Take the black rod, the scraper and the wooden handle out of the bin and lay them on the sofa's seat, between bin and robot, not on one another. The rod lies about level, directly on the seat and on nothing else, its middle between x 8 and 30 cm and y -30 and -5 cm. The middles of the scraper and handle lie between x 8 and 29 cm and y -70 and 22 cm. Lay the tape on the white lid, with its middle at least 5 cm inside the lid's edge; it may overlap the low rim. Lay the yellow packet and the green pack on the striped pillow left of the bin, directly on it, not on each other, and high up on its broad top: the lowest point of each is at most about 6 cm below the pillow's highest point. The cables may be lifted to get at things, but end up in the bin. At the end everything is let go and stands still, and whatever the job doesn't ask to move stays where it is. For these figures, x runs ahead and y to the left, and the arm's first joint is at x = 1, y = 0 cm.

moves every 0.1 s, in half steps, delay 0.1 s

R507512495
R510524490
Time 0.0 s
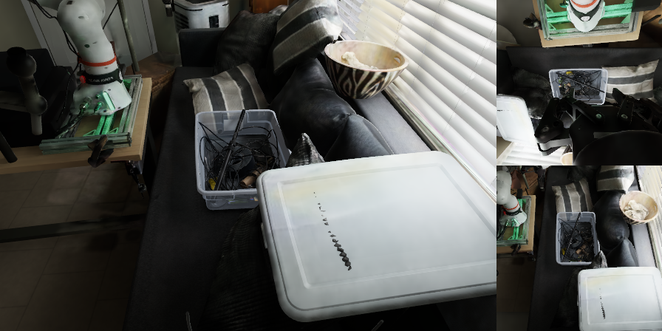C540 R434577539501600491489509599087e316505519

R527558476500500500494
R544586462500500500494
R562620442500500500488
R571642428498500501493
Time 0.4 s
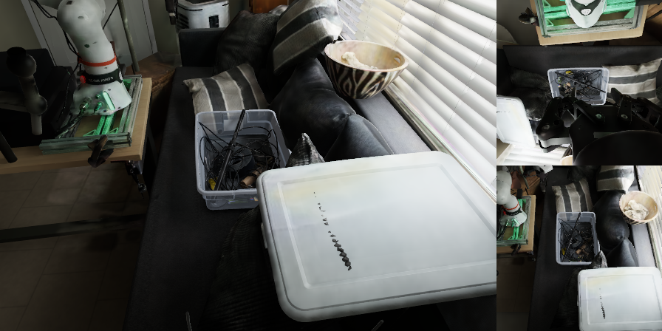C540 R437585537502600492490508599081e320502520

R575656423498498501487
R577660422498498504493
R578660423497482507488
R579660425497466507494
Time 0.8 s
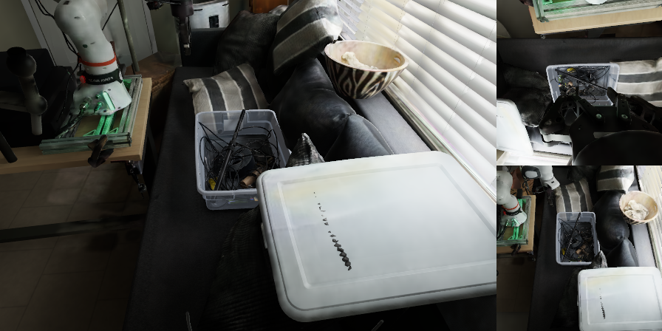C540 R446605529503600492490508599068e334493523

R579660425499450508488
R582660425497442510493
R586660427505436507487
R590662430514434502494
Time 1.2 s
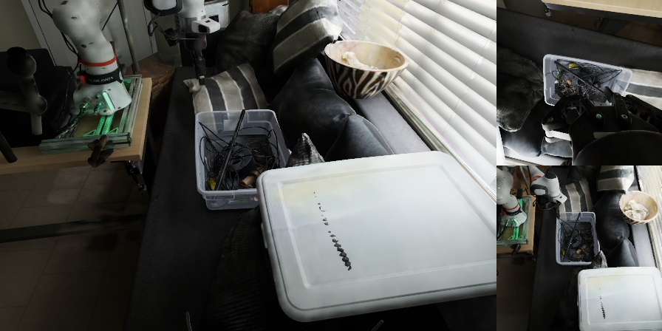C540 R457631518502600493466508594055e370487523

R583672437526432499490
R573666447531436495500e714592425
R560636460529448492500e663586415
R554652476537444486500e645610354
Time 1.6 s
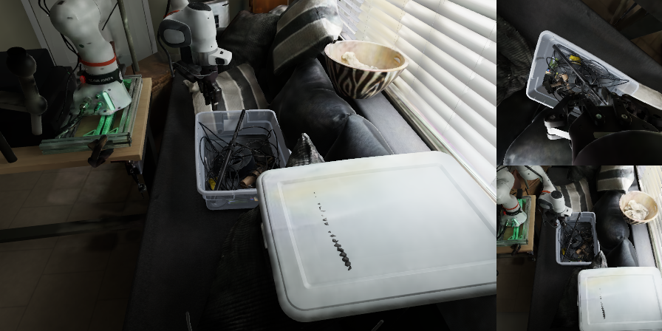C540 R466652511502600503439499579045e400494518

R550670484543440482500e624646298
R547684494547438477500e597680259
R548694498551442472500
R547682504547450469500
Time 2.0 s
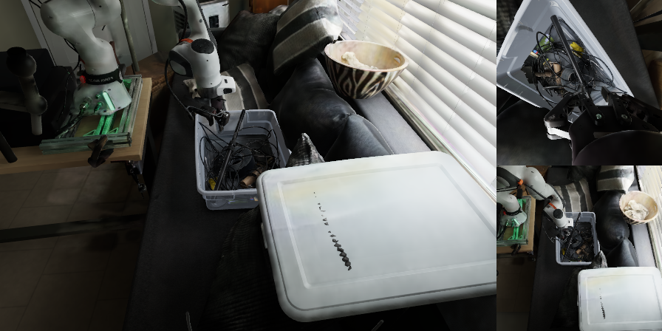C540 R469674508504597524416490554045e416511496

R547664508541454468500
R545634512533462470500
R541606513525468473500
R535572512519476479500
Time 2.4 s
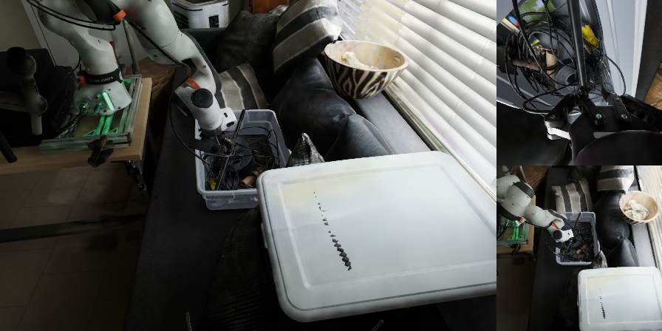C540 R472698508508589544405493532045e418539468

R527548508516480484500
R522524504512486489500
R516510501507490493500
R511500502505492494500
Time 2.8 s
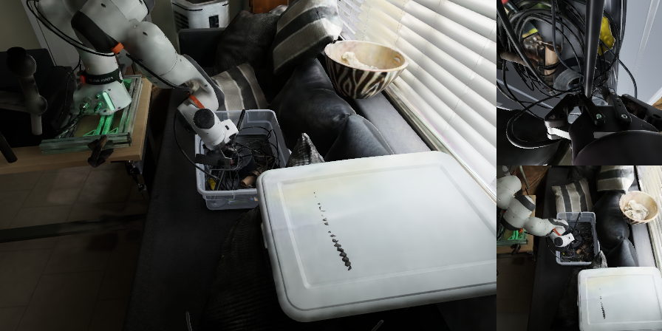C540 R475708509511585551403498523045e417553461

R507494503504494495500
R504492502503496498500
R503492500
R501492502
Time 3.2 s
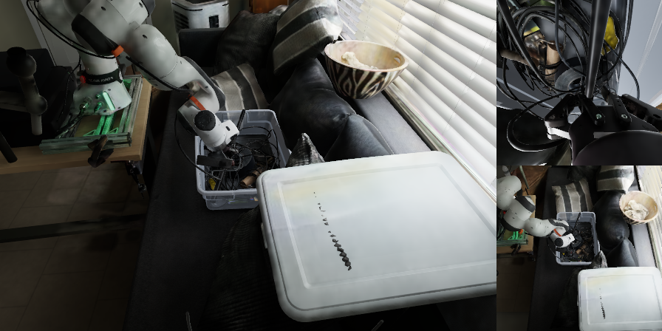C540 R476708509511585551402499522045e417554461

R500494500
R500496500
hold
hold
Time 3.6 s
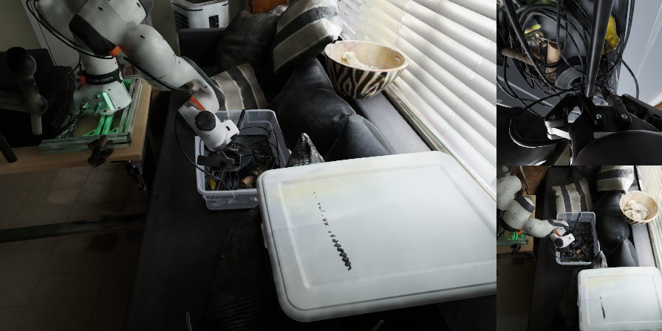C540 R476707509511584553402500521045e416554460

hold
hold
hold
hold
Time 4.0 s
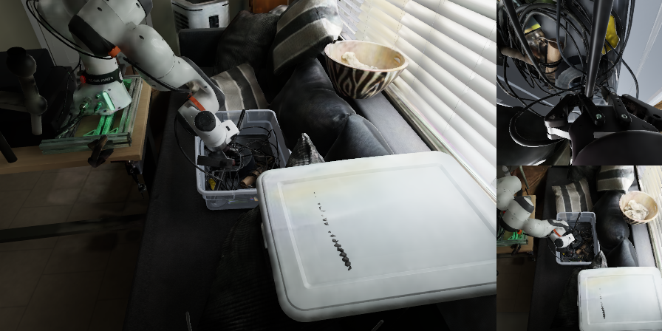C540 R476707509511584553402500521045e415554460

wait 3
R502508503
R504516509
R507532517
R510544525
R511546522
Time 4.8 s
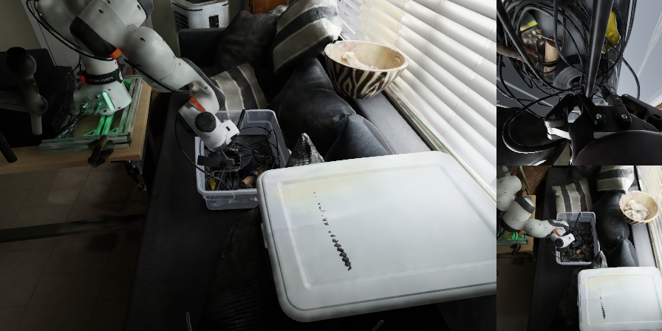C540 R476708511511584554402499521045e416556460

R510544518
R507536507
R506526498
R504518492
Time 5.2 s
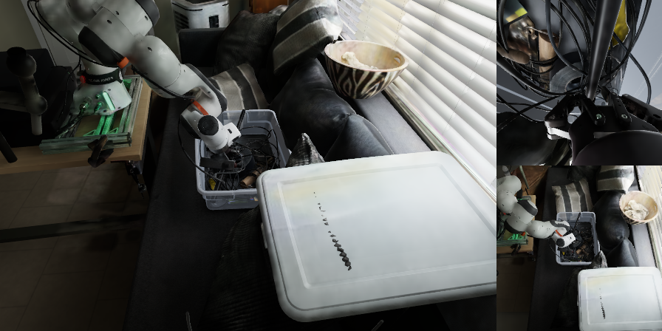C540 R477713515511583555402499520045e418561461

R503512490
R500508490
R500508493
R500508493
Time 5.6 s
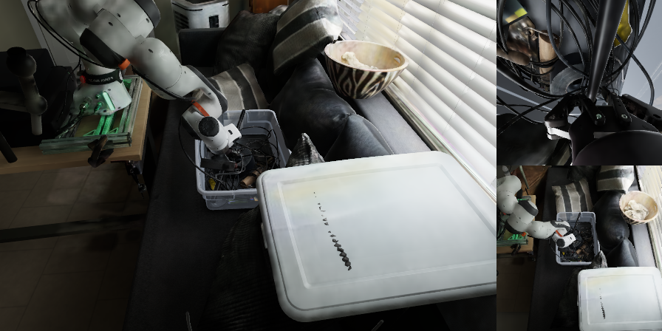C540 R477714515511583554402499521045e419562461

R498506494
R499504496497500500460
R499502498499500498460
R500500500500502500460
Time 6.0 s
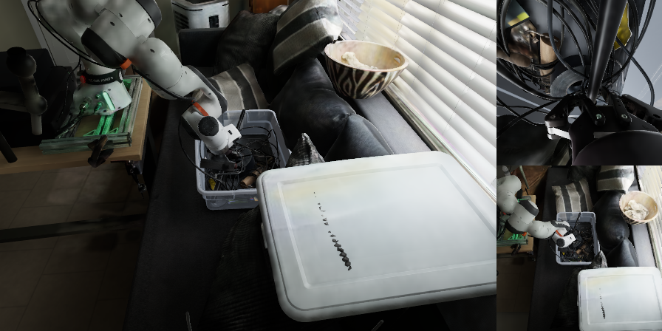C540 R477715514511584553402500521036e419562462

R500500500500502500472
R500500500500502500475
R500500500500502500475
R500500500500502500475
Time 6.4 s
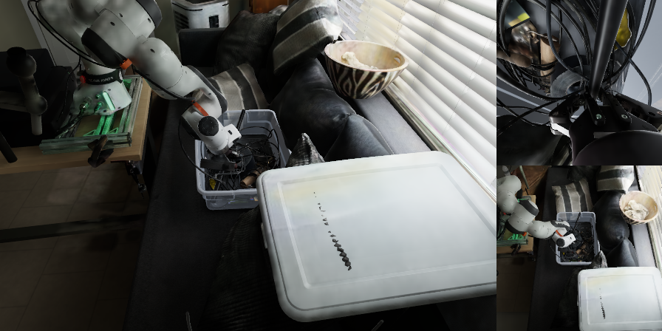C540 R477715514511584553402500521025e419562462

hold
hold
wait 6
R498486501
R498472501
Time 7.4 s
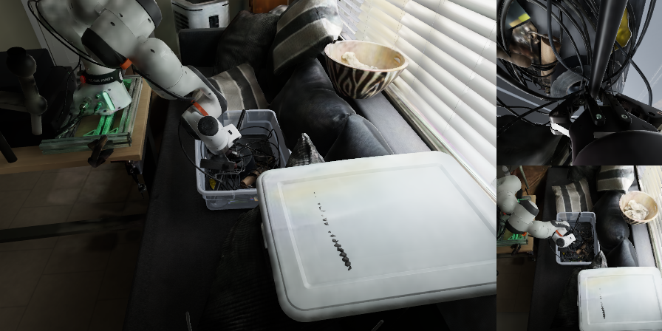C540 R477715514512584552402500521025e419562462

R497432502
R495390503
R491338501498492511490
R482298495493486525490
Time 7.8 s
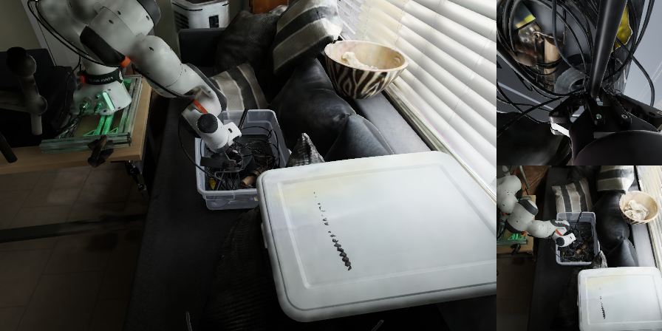C540 R479711514514585552403501523025e419558463

R452296460484476540490
R428308426478472552490
R407360385475470552490
R396408358477472548490
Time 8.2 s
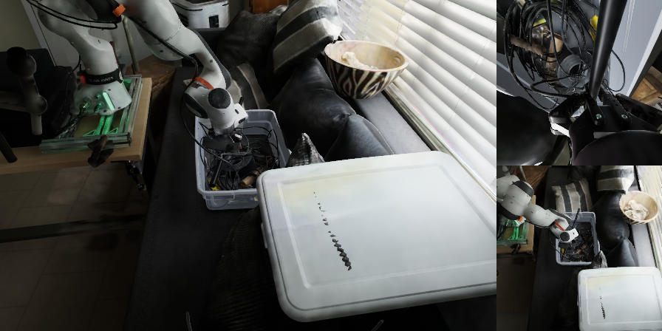C540 R476689507496588548402487515025e418535470

R392450346485478530490
R397476343494482516490
R404488343502484506490
R409486342507484503490
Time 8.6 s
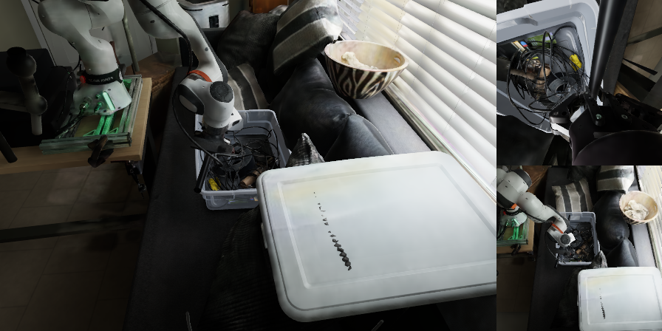C540 R461683484479590537404474509025e415523476

R413482341509484499490
R419480342509482499490
R421482345509482499490
R422486347509482499490
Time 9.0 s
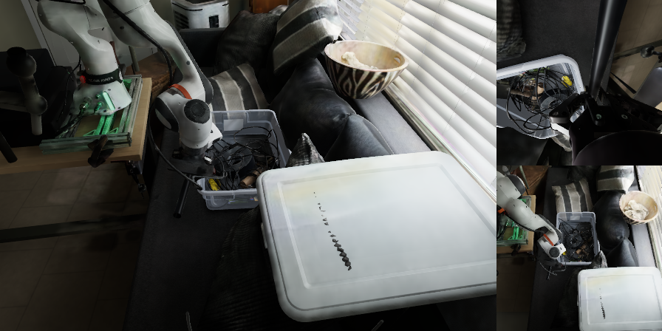C540 R446684459479590537403475504025e407524468

R421516370509482499490
R417546389509482499490
R430590456510482500490
R446622511510482500490
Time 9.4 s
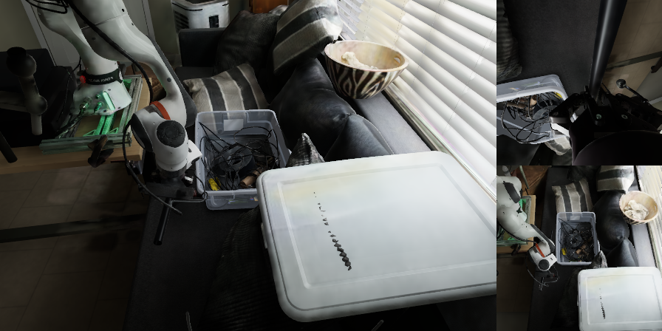C540 R435686441479591537403477500025e401528462

R467640555507484500490
R477644572506488498490e525608470
R481628567504490502490e527600479
R480612555502492503490
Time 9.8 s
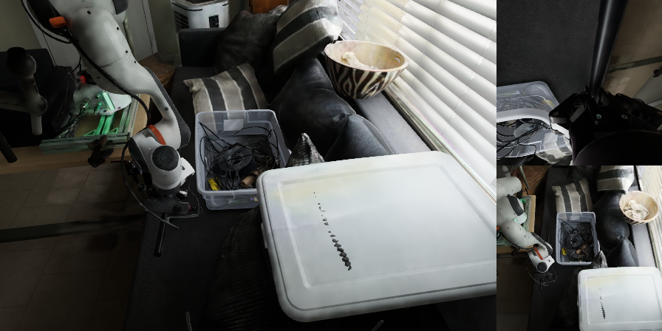C540 R426711448478589539402479494025e402545454

R484586536501494504490
R487568524500494503490
R491544511498494504490
R493528505499494506490
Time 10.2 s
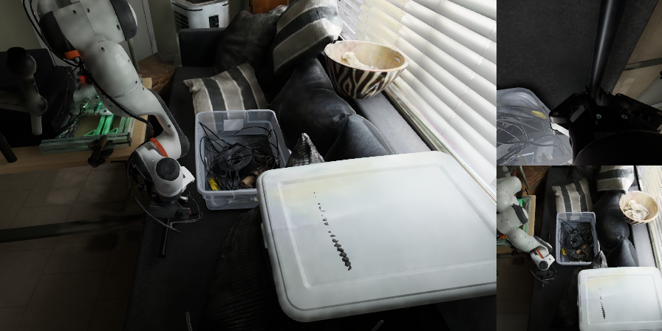C540 R423727458479589540402480493025e404559452

R496512498499494506490
R499500491499494506490
R499492488499496506490
R498490487499496506490
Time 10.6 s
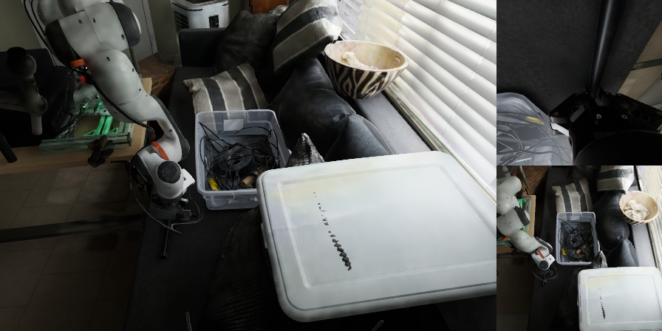C540 R422731460478589540402480493025e405563452

R498490487499496506490
R498490487499496506490
R498490487499496506490
R498492487499496506490
R498492487500496503517
R499492488500496503517
R499492491500498500517
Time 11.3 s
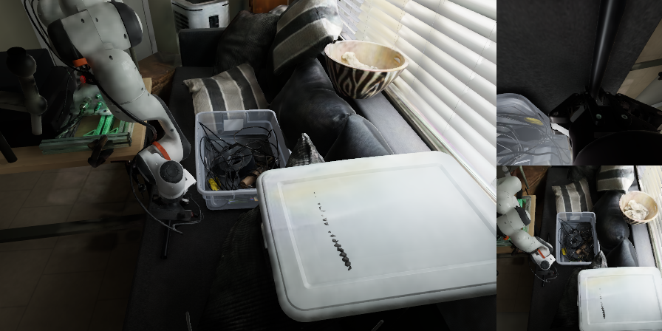C540 R422731459477589539403478492025e406563453

R496492498501500502511
R496494508
R496498512
R496500512
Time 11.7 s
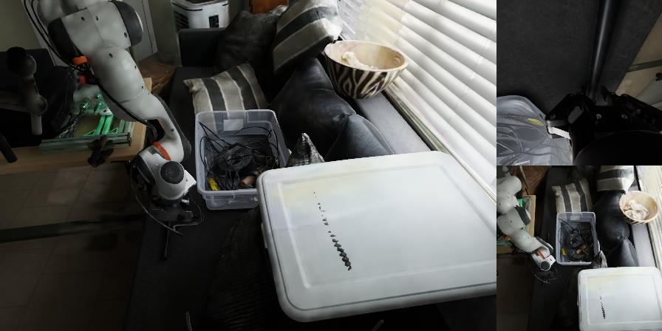C540 R422730457475589538403477491042e406562453

R498500511
R500500510
R500500510
R500500507
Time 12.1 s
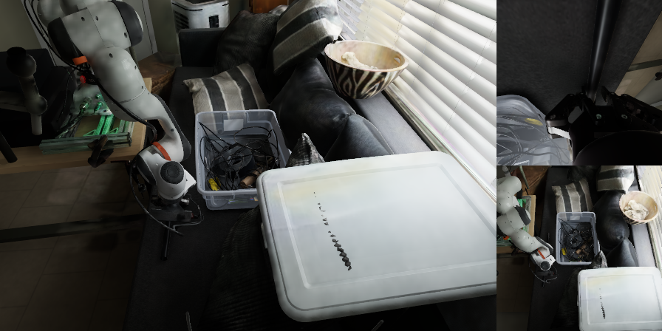C540 R422730457475589539403477491042e406562453

R501500504
hold
R504500499
R504500499
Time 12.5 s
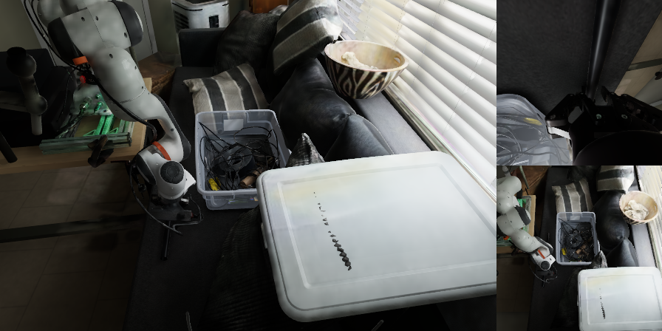C540 R422730458475589539403477491042e406562453

hold
hold
hold
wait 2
R503488493
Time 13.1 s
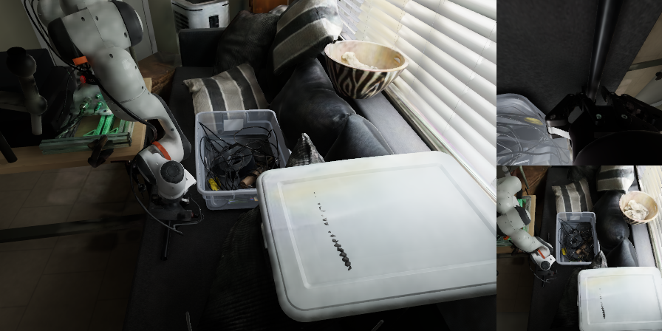C540 R422730458475589539403477491042e406562453

R504476488
R510442469
R517410454
R521368443501504502500
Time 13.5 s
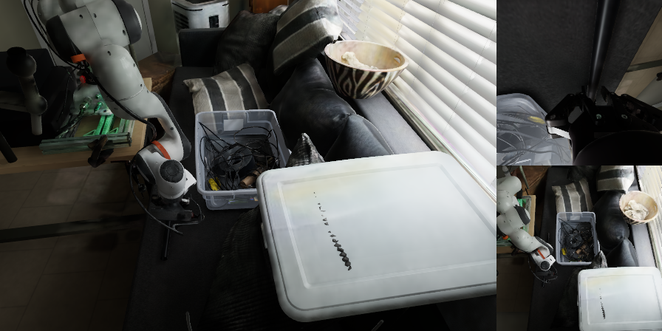C540 R424728455476590538403478492042e406559453

R524340440502506506500
R526318457499524513500
R529310479494540519500
R542316522492550523506
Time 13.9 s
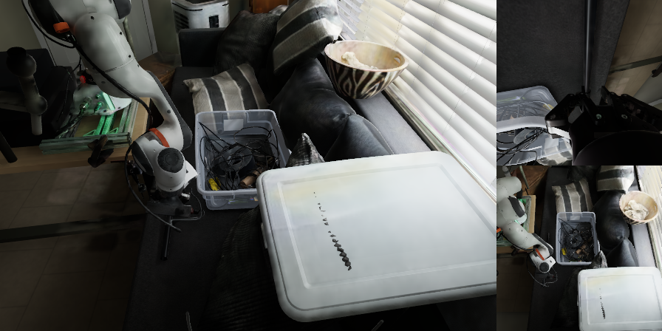C540 R428707444476590537403475499042e402543456

R552326556490554524506
R563368607490556524509
R572408640488556525500
R573450666490556527506
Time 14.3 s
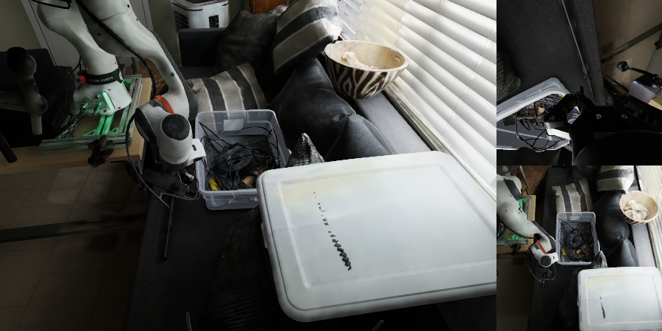C540 R435685448477590537409466524048e402526464

R573478674488556525500
R575494670487558524505
R576498664484558523500
R577498658478560513506
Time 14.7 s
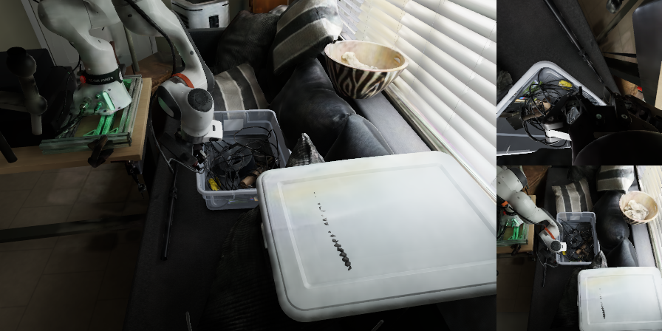C540 R447680477475589539428456554055e411519477

R580496656470560506500
R579492657464552494506
R576488657461544486500
R575500655462528478505
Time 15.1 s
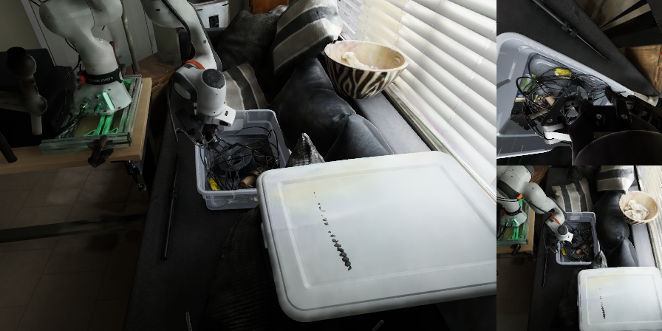C540 R459682502483594531449465578061e420517490

R574514651464516474500
R570556624463508472500
R567598595463506472500
R553634555466504475500
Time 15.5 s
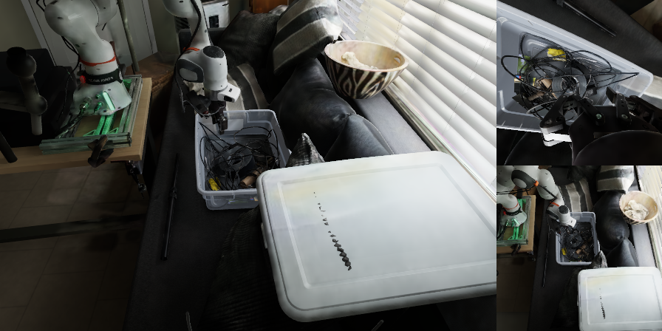C540 R469684525499599514453487587065e430519511

R547656525468502476500
R546650502475502481500
R546638492479502483500
R544608489486504490500
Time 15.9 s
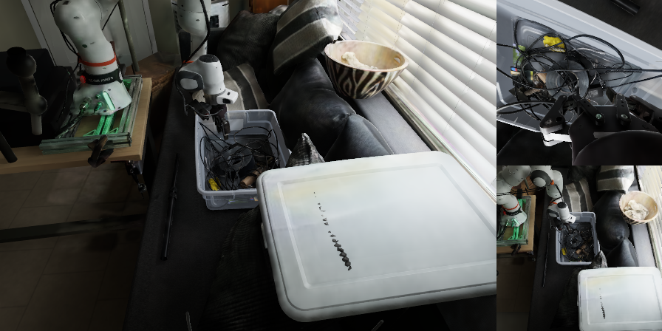C540 R472701533510599499453505588065e441535530

R542582490491504494500
R538554491495502496500
R533534491495502496500
R527522493e503526522
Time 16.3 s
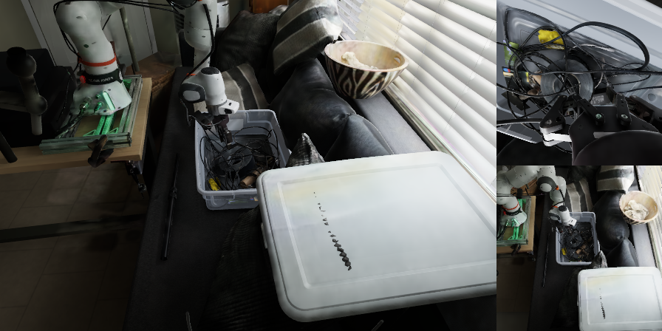C540 R475711532513599496454509588065e445547534

R521518495
R517516496
R516518499
R516518499
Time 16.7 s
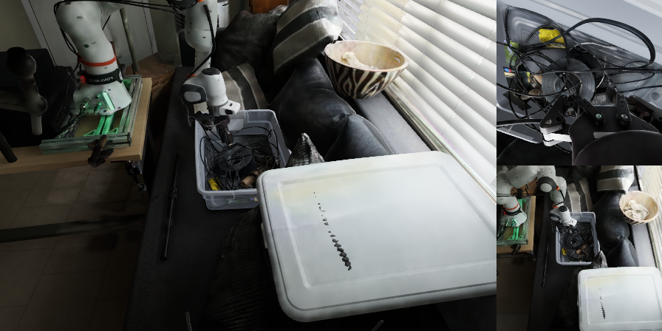C540 R476712532513599495455510589065e445548535

R515518497
R513516498
R509514499
R504510499
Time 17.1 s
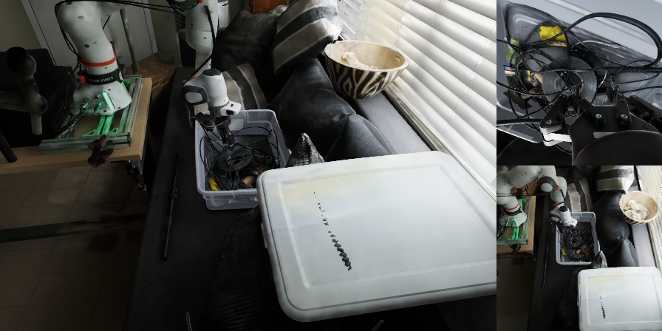C540 R477713531514599494455512588065e445549536

hold
hold
R499496498
R497494500
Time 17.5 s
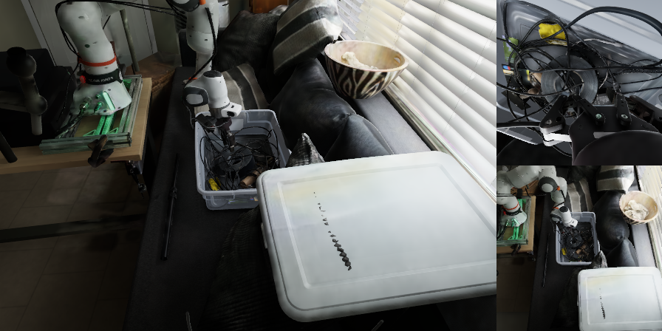C540 R478715531514599494454512588065e446551537

R498494501
R498494501
R498494501
R498494501
R498494501
R498494501
R502506499
R506518498
R509540496
R515558494
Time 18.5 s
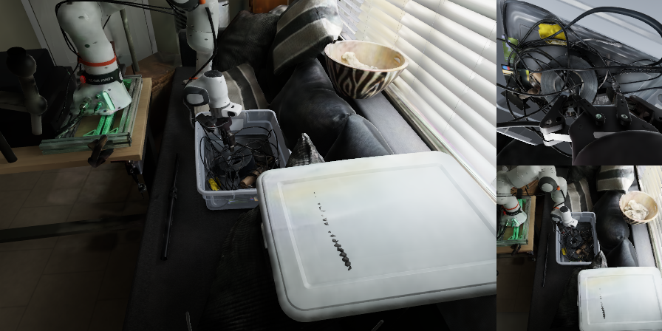C540 R478715532514599494454512588065e446551537

R514566492
R511568492
R509558491
R508546494
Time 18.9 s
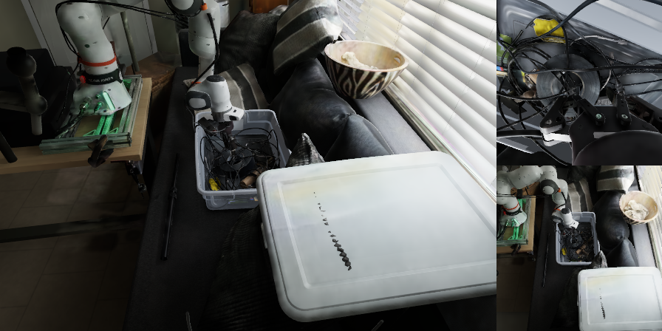C540 R479720531513599494455511589065e447556537

R507532495
R505524497
R504520495
R502520496
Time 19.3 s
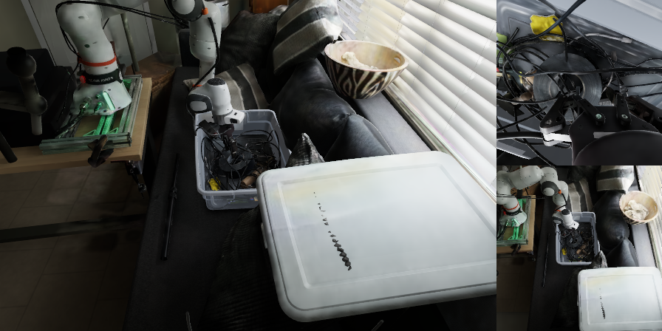C540 R480723531513599494455511589065e447559537

R502520496
R502518496
R502516496499498498460
R503510498499498498460
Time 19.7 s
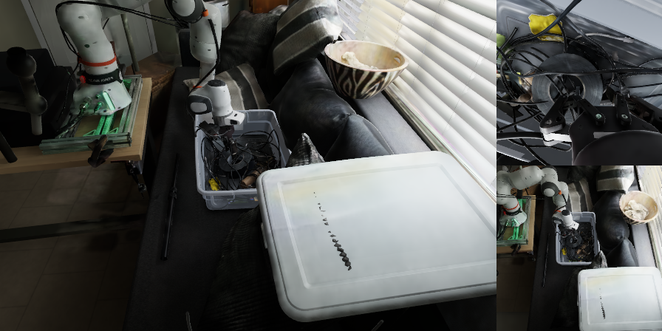C540 R480724531513599494455511589065e447560537

R502504499500498497460
R503498500500498497460
R501496502502498499460
R501496502502498499460
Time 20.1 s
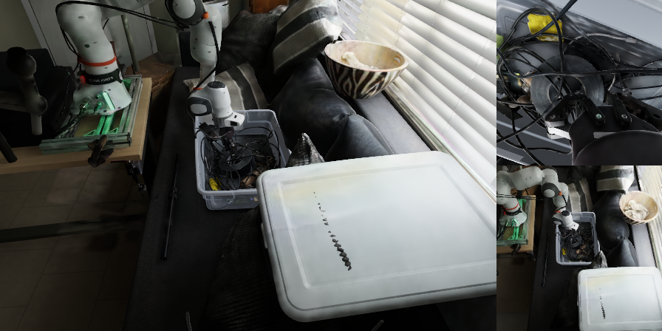C540 R480725530513599494455512589043e447561536

R501496502502498499460
R501496502
R501496502
R501496502
R501496502
R501496502
R501496502
R501496502
R501496502
R501496502
R501496502
R501496502
R501496502
R501496502
R501496502
R501496502
R501496502
R501496502
R501482502
R501468502
R501428502
R501386502
R501332502500496500490
R496286501500494500490
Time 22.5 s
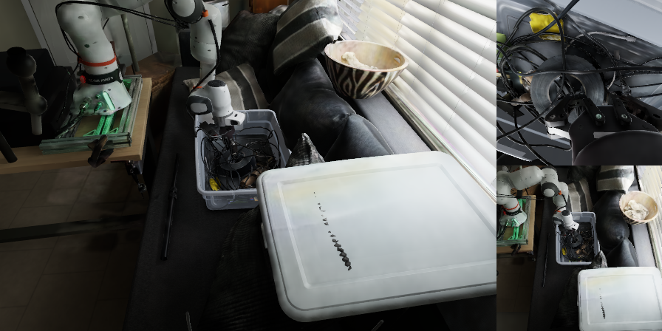C540 R481722530514599494455512589043e446557536

R486258500495472503490
R474248498493452507490
R467248491490436510490
R464256486490428510490
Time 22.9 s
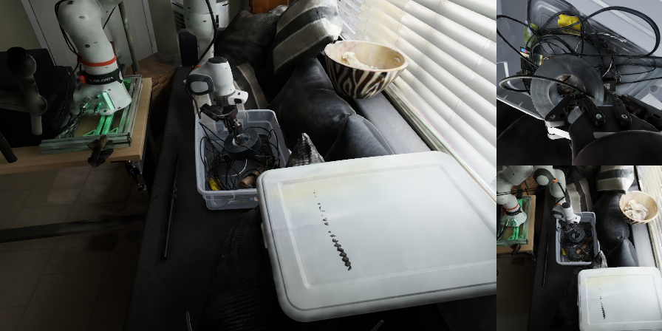C540 R486696530516599494442514580043e439534536

R470270460490434510490
R476284438490442507490
R488312406495462503490
R497334385500480503490e369392418
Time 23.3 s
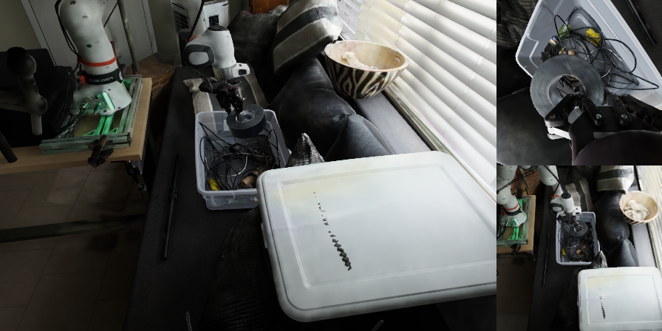C540 R486668523514599493419516556043e423510533

R507360368501490502490
R517374354
R526382352502498503490
R538386359503498505490
